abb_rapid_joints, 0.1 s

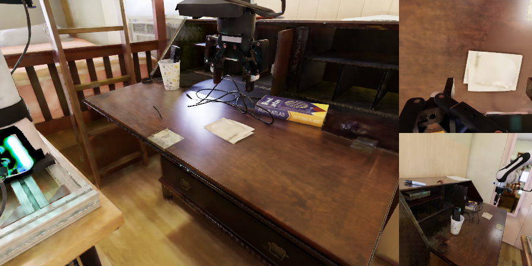R joints -8 4 -35 -131 6 136 -43, 382 -355 132, 1 1 -100, 6 100 1, 83. Camera -34 -629 284, 65 59 -48, 67 -75 -2
MoveAbsJ [-8.4,4.5,-34.8,-131.5,5.7,136.1,-43.1], vmax, fine, tool0;
g_MoveTo 82.7;

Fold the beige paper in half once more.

MoveAbsJ [-6.9,2.9,-35.9,-133.4,3.8,136.7,-40.5], vmax, fine, tool0;
g_MoveTo 83.1;
